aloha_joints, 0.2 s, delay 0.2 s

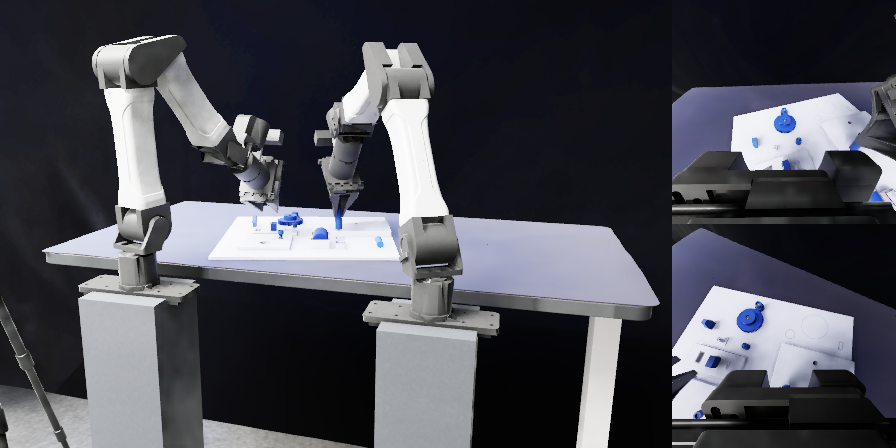R joints 31 119 92 -24 0 0, 438 12 60, 53 32 -78, 51 -86 0, 13. L joints -19 87 36 22 -16 -7, 388 163 70, 89 -1 -46, -2 -100 -2, 34. Camera -881 -338 343, 94 25 -22, 26 -97 0
[-0.327, 1.512, 0.629, 0.389, -0.282, -0.126, 0.46, 0.541, 2.084, 1.600, -0.418, 0.002, -0.001, 0.18]

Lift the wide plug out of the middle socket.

[-0.420, 1.572, 0.660, 0.382, -0.537, -0.287, 0.45, 0.542, 2.095, 1.619, -0.431, 0.002, -0.002, 0.00]
